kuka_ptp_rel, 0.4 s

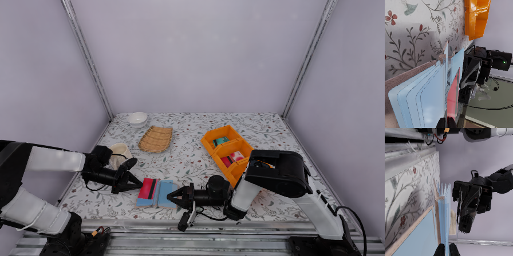R joints 68 133 50 80 -20 -91, 143 103 70, 4 100 -7, 0 7 100, 3. L joints -6 83 28 -27 68 -11, 180 224 91, -5 -92 -38, 2 -38 93, 1. Camera -169 8 666, 77 2 -64, 2 -100 -1

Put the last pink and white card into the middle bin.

R: PTP_REL {A1 0.01, A2 -0.30, A3 -0.04, A4 -0.30, A5 0.12, A6 0.18}
R: GRIP(0.0)
L: PTP_REL {A1 0.12, A2 0.18, A3 0.00, A4 -0.08, A5 0.01, A6 0.35}
L: GRIP(0.0)
